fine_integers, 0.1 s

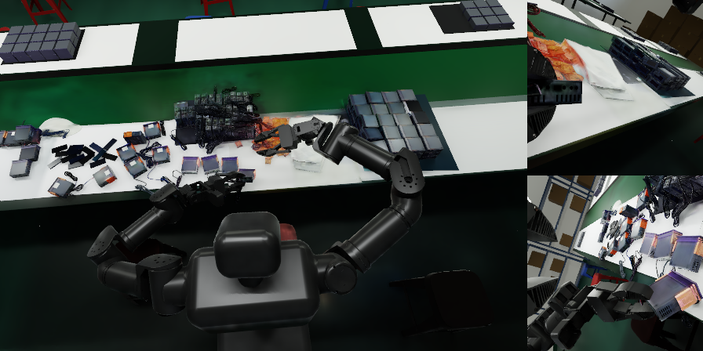R 483 -47 306, 5 90 -43, -94 -10 -31, 37. L 459 34 110, 41 -84 -37, -62 4 -79, 28. Camera -140 -38 1232, 48 -2 -88, -8 -100 -2
48320,-4658,30626,-16887,12458,7200,3749,45866,3357,10950,12393,-22227,17301,2762

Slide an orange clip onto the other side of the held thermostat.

48343,-4678,30602,-16885,12468,7196,3767,47128,3321,10142,12476,-22439,17276,0
